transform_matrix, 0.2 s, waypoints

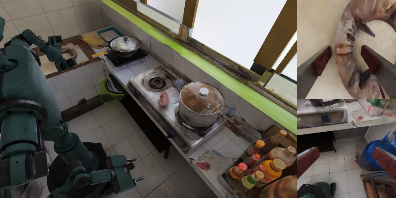R 329 -425 145, 79 -1 -61, -3 -100 -3, 86. L 82 883 50, -11 41 -91, 72 66 22, 48. Camera 252 -697 963, 30 59 -75, 89 -46 -1
right matrix: 0.614 -0.028 0.789 0.329 -0.037 -0.999 -0.007 -0.425 0.788 -0.025 -0.615 0.145; gripper: 0.086
left matrix: -0.687 0.719 -0.107 0.082 0.628 0.661 0.411 0.883 0.366 0.215 -0.905 0.050; gripper: 0.048

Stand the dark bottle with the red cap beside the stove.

right matrix: 0.608 -0.034 0.793 0.336 -0.039 -0.999 -0.013 -0.429 0.793 -0.023 -0.609 0.147; gripper: 0.050
left matrix: -0.687 0.719 -0.106 0.082 0.628 0.661 0.411 0.880 0.366 0.216 -0.905 0.057
